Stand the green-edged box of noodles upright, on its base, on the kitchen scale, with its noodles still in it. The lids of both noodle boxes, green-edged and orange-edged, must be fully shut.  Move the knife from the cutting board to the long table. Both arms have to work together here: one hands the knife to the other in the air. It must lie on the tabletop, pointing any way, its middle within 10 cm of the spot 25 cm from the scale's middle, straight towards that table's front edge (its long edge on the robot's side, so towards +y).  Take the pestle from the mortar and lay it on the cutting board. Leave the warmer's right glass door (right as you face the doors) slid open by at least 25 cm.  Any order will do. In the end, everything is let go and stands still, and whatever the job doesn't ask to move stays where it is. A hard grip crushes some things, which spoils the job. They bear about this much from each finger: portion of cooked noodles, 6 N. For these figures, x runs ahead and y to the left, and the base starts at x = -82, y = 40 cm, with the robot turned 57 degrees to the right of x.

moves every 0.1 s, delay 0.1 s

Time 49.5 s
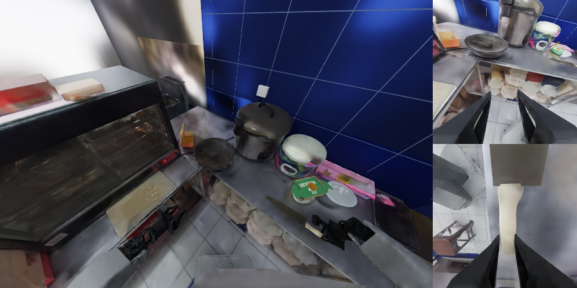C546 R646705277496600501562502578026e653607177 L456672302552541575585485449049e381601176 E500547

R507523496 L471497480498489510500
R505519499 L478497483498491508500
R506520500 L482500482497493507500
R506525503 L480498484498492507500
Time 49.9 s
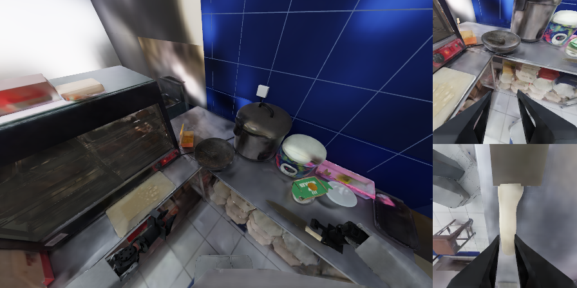C546 R647713275497600500563502577026e650611177 L446671297536547580592495461049e380593169 E500547

R506521504 L486498490499495505500
R507513504 L497501492
R504505503500500498519 L502502496e506503493
R504501502500500498519 Le505502495
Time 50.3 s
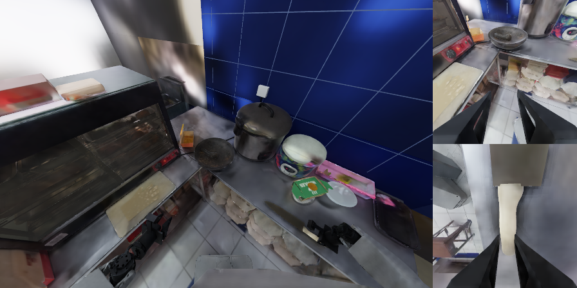C546 R648720275498600500563501577026e648614179 L441671293529550581594500467049e382592164 E500547

R505498501500500498517e497502499
R505499499e497502498
R505499500
R502501499
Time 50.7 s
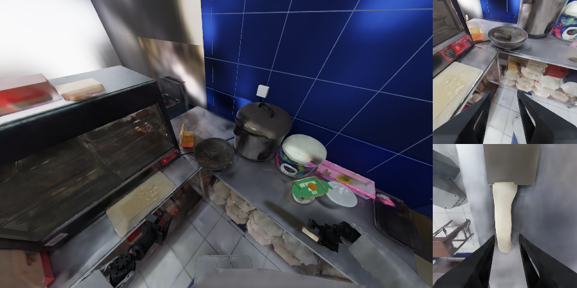C546 R649720276499600500563500578043e647615180 L442671293529550581594499467049e383592163 E500547

R503500499
R503487500
R501475500
R498465502502500501500
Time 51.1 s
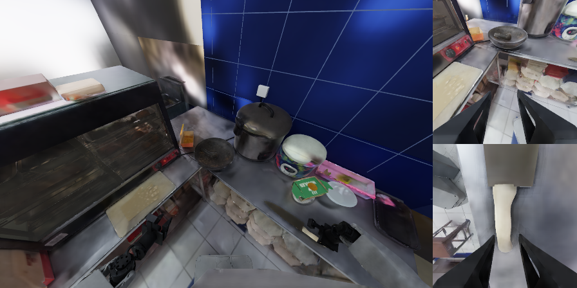C546 R649717277499600501563499577043e648615179 L442671293529550581594499467049e383592163 E500547

R497463500503500503500 Le510506491
R496468499503500504500 Le512508488
R493473499503500506500
R491476501504501507500e488503485
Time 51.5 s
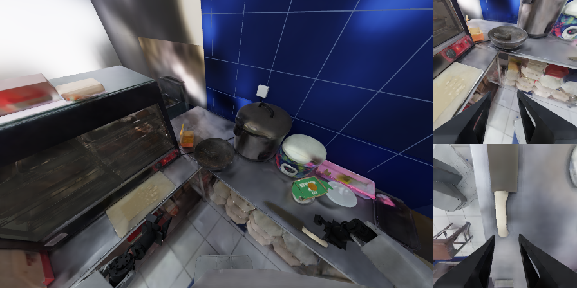C546 R648704279495600506564498577043e649610175 L441671293529550581594500467049e386594160 E500547

R493477504505501507500e484508485 L500498501
R492485501504501506500 Le513508489
R492491499502501504500 Le516510487
R495491500502501503500
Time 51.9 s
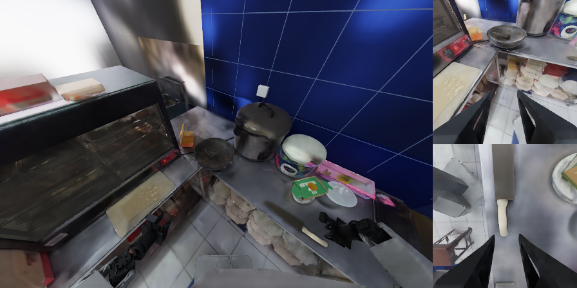C546 R645696281487598512565499576043e646611170 L442671293530551581594500466049e387595160 E500547

R497490501502500503500e488507494
R498490501502500503500e486509494
R496493500502501502500 Le515509489
R495493501502501502500 Le519511487
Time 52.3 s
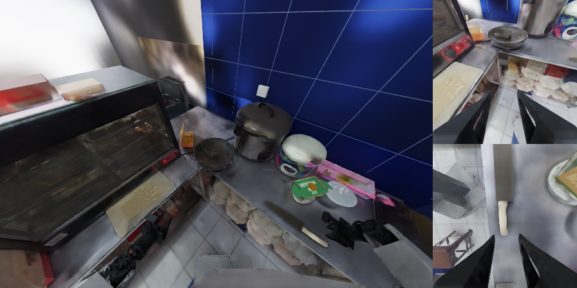C546 R645693281484598514565499576043e643613168 L442671293530551581594500466049e390597157 E500547

R498491502502500502500
R498491502502500503500e488509497
R498494501e489508498
R498499501 Le510505494
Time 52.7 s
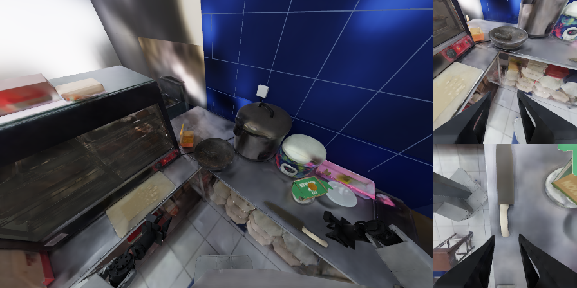C546 R644690281481597517565500576043e640615167 L441671293529550582594500467049e393599155 E500547

R498500499 Le510505494
hold
hold
hold
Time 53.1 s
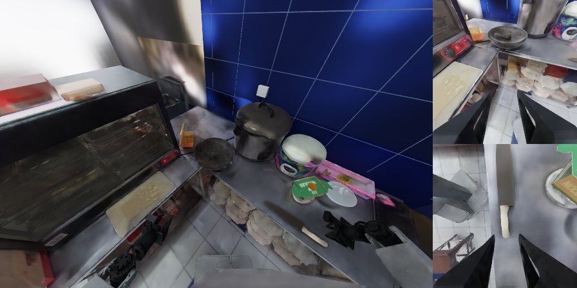C546 R643690281480597517566500575043e638616167 L442671293529550581594499467049e395600153 E500547

hold
R499499501e501499501
R497499503e501499502
R495498507501500500500e501500504
R491498512503499501500e501502506
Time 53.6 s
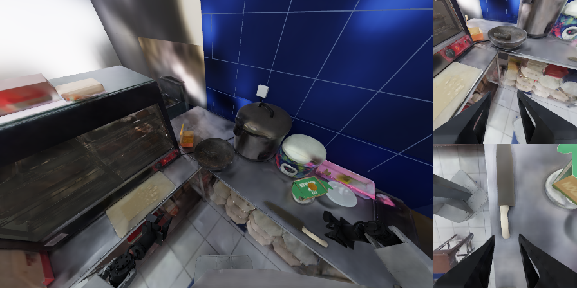C546 R643690282480597517566500576043e638617167 L442671293529551581594499467049e395600153 E500547

R488497517504499502500e502503508
R485497520504499503500e503504510
R484497523504500503500e503504512
R482496526505500503500e503505514
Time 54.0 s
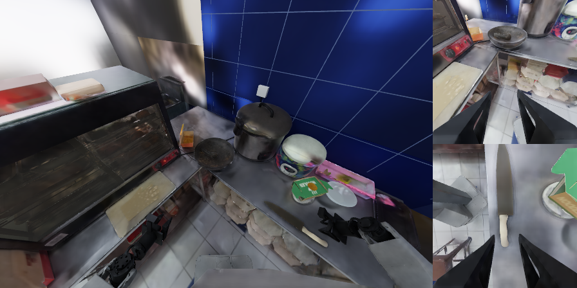C546 R637690288477595522565498576043e639618170 L442671293529551581594499466049e395600153 E500547

R480494528506499503500e503505515
R478493530507499504500e503505516
R476492532507499504500e504506518
R475491533507499504500e504506520
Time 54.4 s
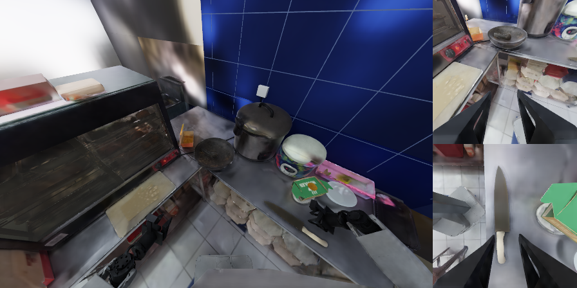C546 R628689298472591529564495577043e640620175 L442671293529551581594499466049e395600153 E500547

R473490535507499505500e505506522
R472488536507500505500e505505523
R472487536507500505500e506505524
R472486536507500505500e506504525
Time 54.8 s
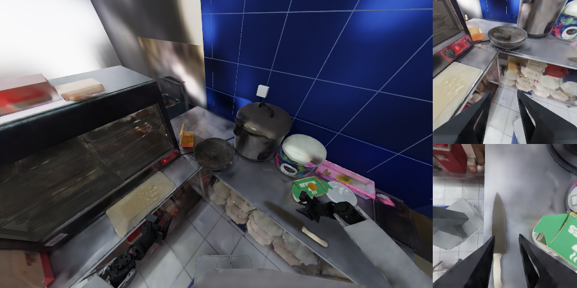C546 R616685311464586538564493577043e641623183 L442671293529551581594499466049e395600153 E500547

R471485536507500505500e506504526
R471484536507500504500e506503527
R471483535507501504500e506502527
R472482534506501505500e506501528
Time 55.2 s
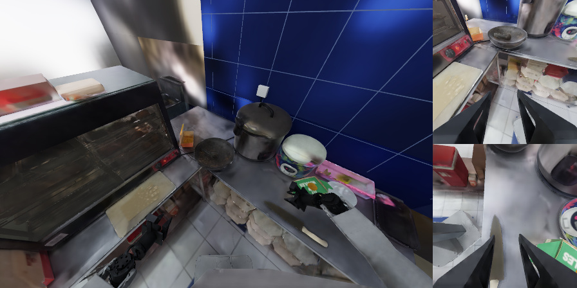C546 R602681324458579546564490576043e643625193 L442671293529551581594499466049e395600153 E500547

R472481532506501505500e506500528
R473481532506501504500e507499529
R474481530505501504500e507498529
R475481529504501504500e507497529
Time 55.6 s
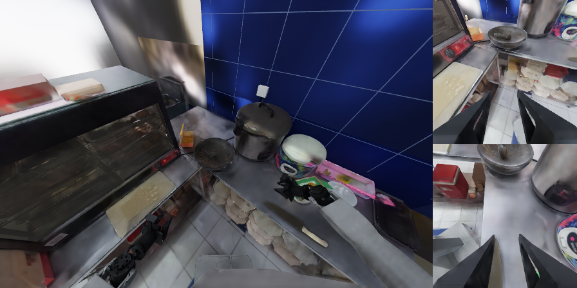C546 R590675335453571552566489574043e645625203 L442671293529551581594499466049e395600153 E500547

R478481528504502503500e507495529
R480482526504502503500e507494528
R481483524503503503500e507493527
R483483523503503502500e507492527
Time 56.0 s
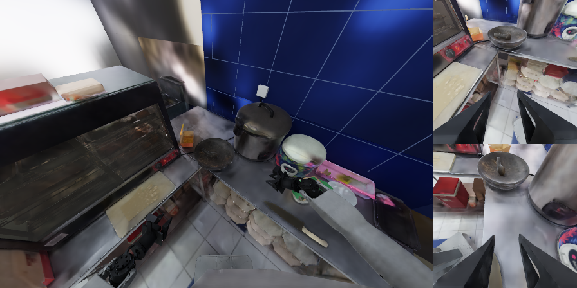C546 R579669345450566557569490572043e647624213 L442671293529551581594499466049e395600153 E500547

R484484522502503502500e507491527
R487485521502503501500e508490527
R489486519501503501500e508489526
R492487518501504500500e508488524
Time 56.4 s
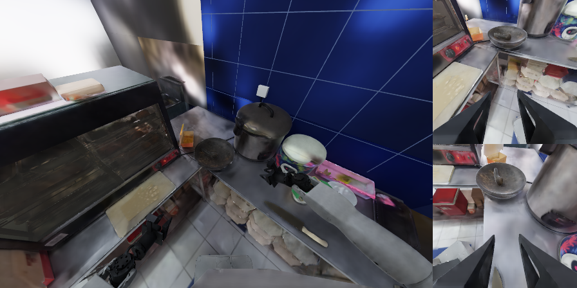C546 R571664351450562560572491569043e650621223 L442671293529551581594499466049e395600153 E500547

R495489517500504500500e507488523
R496490515500504499500e507487522
R498491514500504499500e507486521
R500493513500505499500e507486519
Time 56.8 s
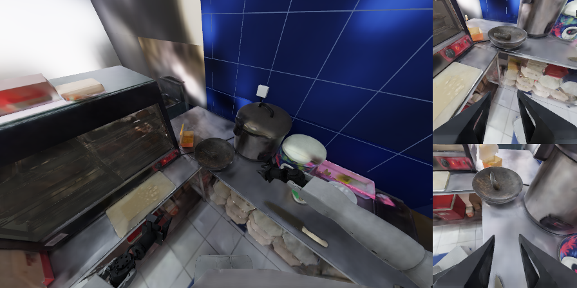C546 R567662356453562563576492565043e652618232 L442671293529551581594499466049e395600153 E500547

R502493512500505498500e507486518
R504494511499505498500e507485517
R505494510499504498500e507485516
R507495510499505497500e506485515
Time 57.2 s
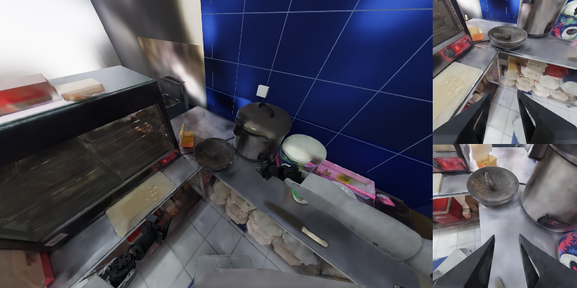C546 R567661359458564565580492559043e654613238 L442671293529551581594499466049e395600153 E500547

R509496510499505497500e506486514
R509497508498505497500e506486513
R511497507498505497500e506486511
R512497507499505497500e505487510
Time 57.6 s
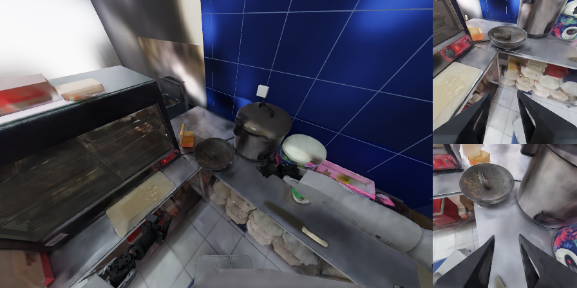C546 R569661362465567566584491554043e656608243 L442671293529551581594499466049e395600153 E500547

R512497506499504497500e505487508
R511498505499504497500e505488508
R511498505499504497500e504489507
R511498504499504497500e504490506
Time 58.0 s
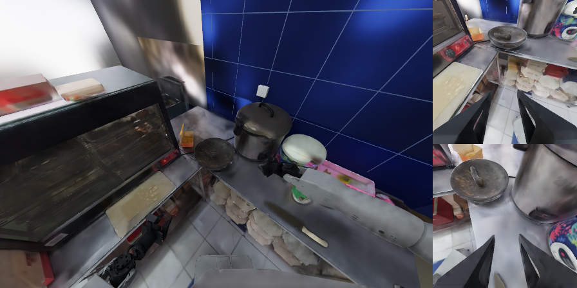C546 R572661363471569566586489549043e658604246 L442671293529551581594499466049e395600153 E500547

R511499503499503498500e504491505
R510499502499503498500e503491504
R509499502499503498500e503493504
R507499502499502498500e502494503
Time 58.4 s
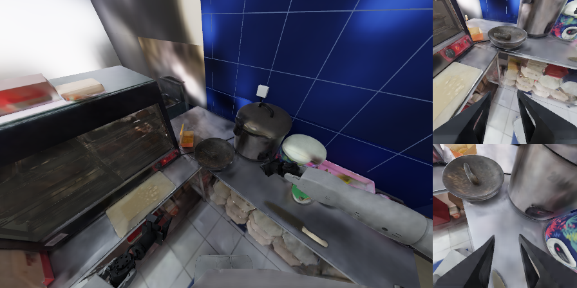C546 R575661364476571566588487546043e659601248 L442671293529551581594499466049e395600153 E500547

R505499502e501495502
R505499501e501497501
R504500501e501498501
R503500500
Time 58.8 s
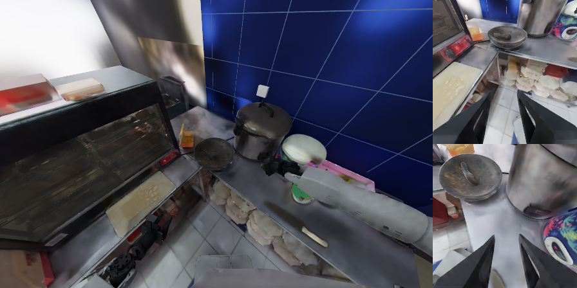C546 R576661364477571567588487545043e660600249 L442671293529551581594499466049e395600153 E500547

R502500500
R502500500
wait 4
B505503503
B509506506
B513509509
B515511511
B516512511
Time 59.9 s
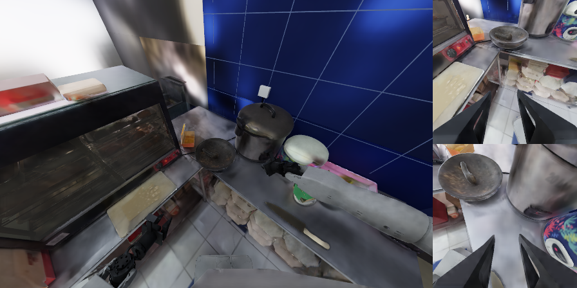C546 R576661365477571566588486545043e659600250 L441671293529551581594499467049e395600154 E500547

B516512511
B516513511
B516513511
B516513511
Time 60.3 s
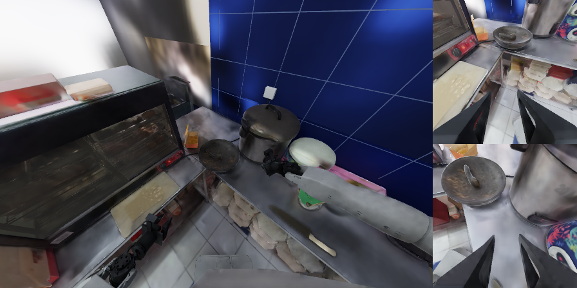C546 R574661360478571566589486544043e657600245 L439672290530551581594499466049e392601150 E500547

B516512511
B516512511
B516512511
B516512511
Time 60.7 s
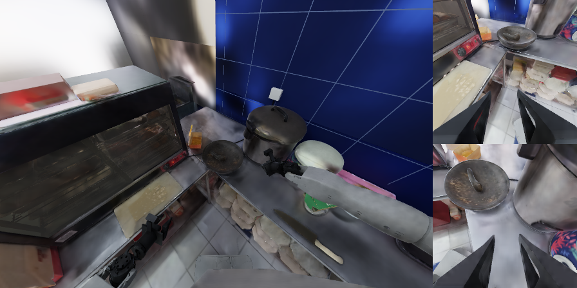C546 R578659361477571566588486545043e661598246 L443669290529551581594499467049e397598150 E500547

B516513511
B516513511
B515513511
B515512512
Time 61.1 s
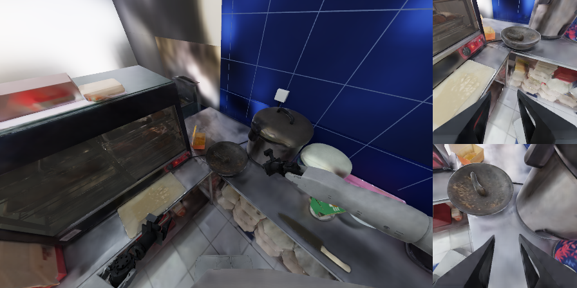C546 R569662357478571566589486544043e651601241 L433673287530551581594499466049e386602147 E500547

B515512511
B516512511
B516512511
B516512511
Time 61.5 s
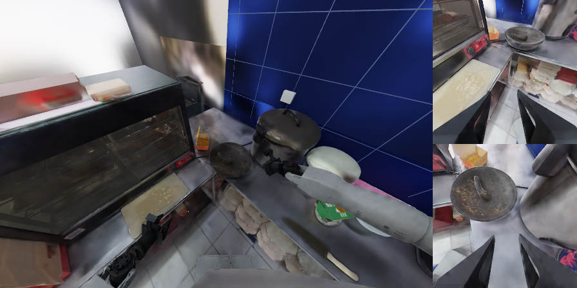C546 R579658361478571567589486544043e661596244 L443668291530551581594499466049e395597151 E500547

B516513511
B516513511
B516513511
B516512511
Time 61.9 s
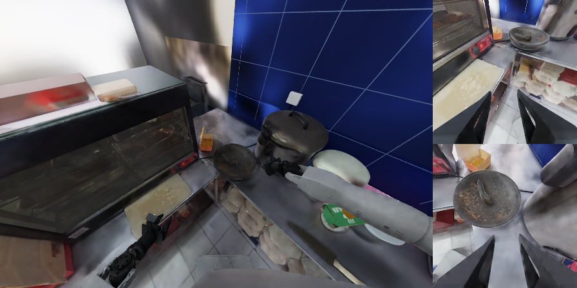C547 R572662357477571566588486545043e656600242 L437672285529551581594499467049e392601145 E500547

B516512512
B516512512
B516512511
B516512511
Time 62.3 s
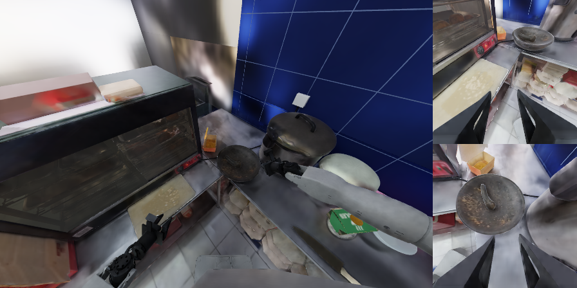C546 R574660360478571567589486544043e656599244 L438670290530551581594499466049e390599151 E500547

B516512511
B516513511
B516513511
B516513511
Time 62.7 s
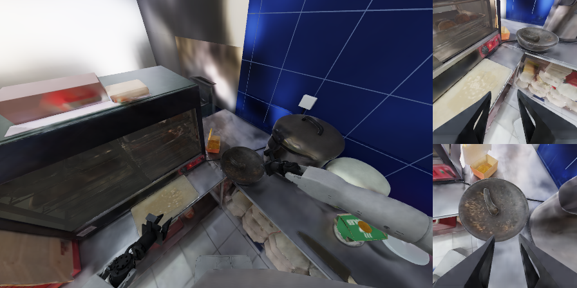C547 R571663363477571566588486545043e655602248 L436674291529551581594499467049e391603151 E500547

B516512511
B516512511
B516512511
B516512512
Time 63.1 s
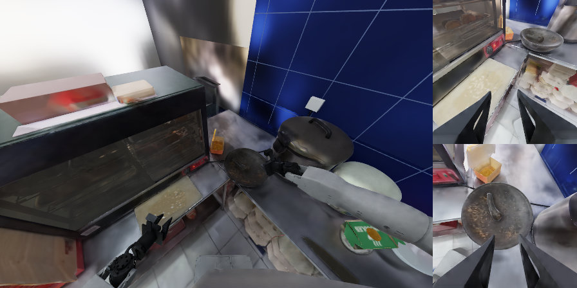C547 R574662360478571566589486544043e656600244 L438672290530551581594499466049e391601151 E500547

B516512511
B516512511
B516512511
B515512511
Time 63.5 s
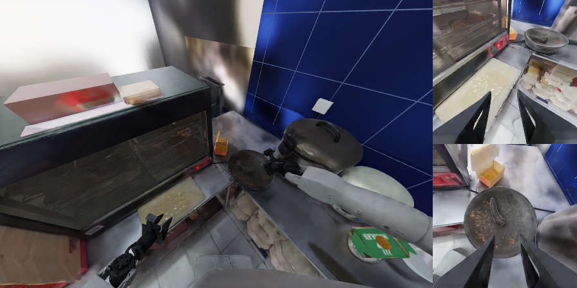C546 R574660360478571566589486544043e656599244 L438670290530551581594499466049e391599151 E500547

B515512511
B516512512
B516512512
B516512511
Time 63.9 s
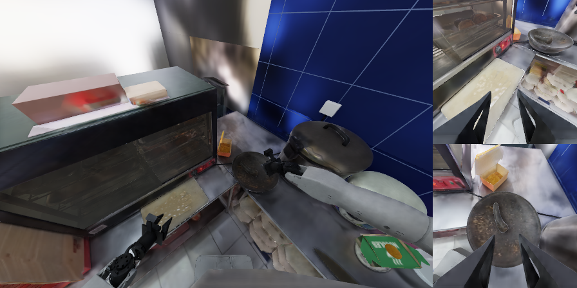C546 R574659361478571566589486544043e656597245 L438669291530551581594499466049e391598151 E500547

B516513511
B516513511
B516513511
B516512511
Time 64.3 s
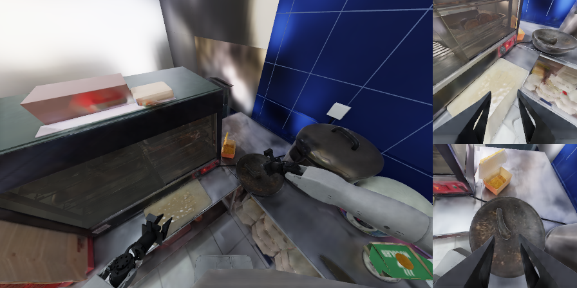C546 R576662357478571566588486545043e658601242 L440673286529551581594499466049e394602147 E500547

B516512511
B516512511
B516512511
B516512511
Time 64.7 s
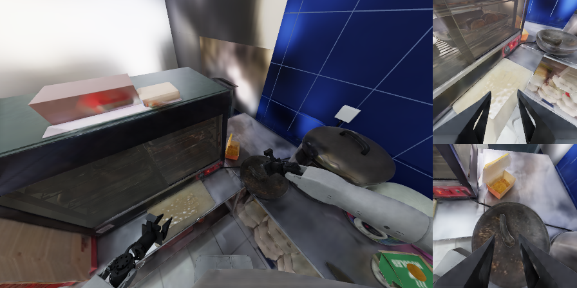C546 R574656361478571566589486544043e656595245 L438667291530551581594499466049e391596152 E500547

B516512511
B516512511
B516512512
B516512512
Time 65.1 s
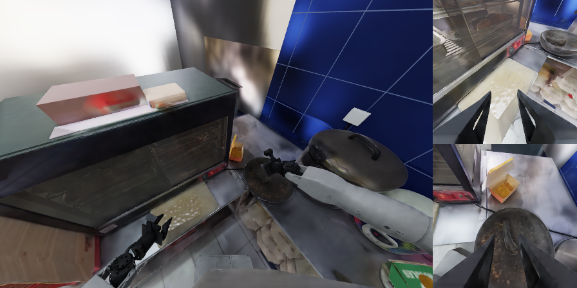C546 R573661363478571567589486544043e654600246 L437672293530551581594499465049e389601154 E500547

B516512511
B516512511
B516512511
B516512511
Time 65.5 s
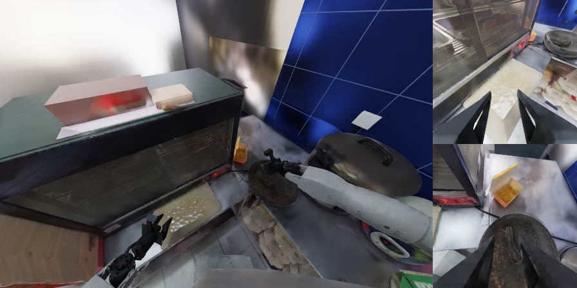C546 R573660356478571567589486544043e655598239 L437670286530551581594499465049e389599147 E500547

B516512511
B516512511
B516512511
B516512511
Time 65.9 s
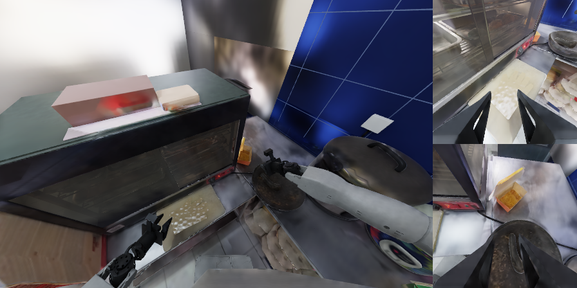C547 R576662361478571567589486544043e658601244 L440672291530551581594499465049e392601152 E500547

B512509508
B508506504
B505503502
hold
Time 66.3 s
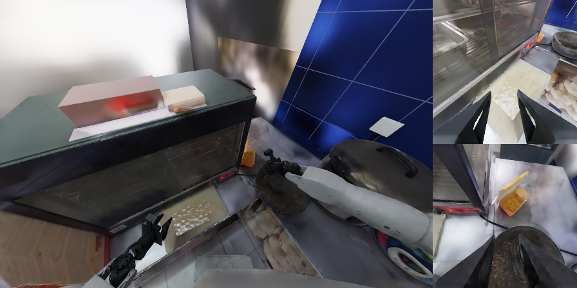C547 R575662361478571566588486545043e657601246 L439672290529551581594499467049e393601150 E500547

hold
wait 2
R496501515499500500496
R493503529498500499500
R492500526
